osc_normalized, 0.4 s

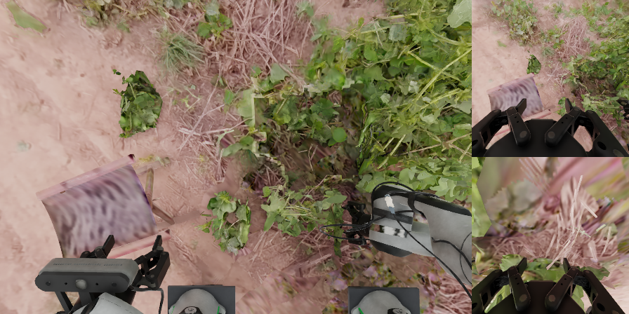R 277 -226 27, -2 37 -93, -100 1 2, 84. L 344 353 532, 47 1 -88, -1 -100 -1, 89. Camera 487 145 1055, 3 3 -100, -1 -100 -3

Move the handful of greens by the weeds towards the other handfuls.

[-0.002, -0.136, 0.452, 0.002, 0.002, 0.009, -0.88, 0.000, 0.000, 0.000, 0.000, 0.000, 0.000, -0.99]
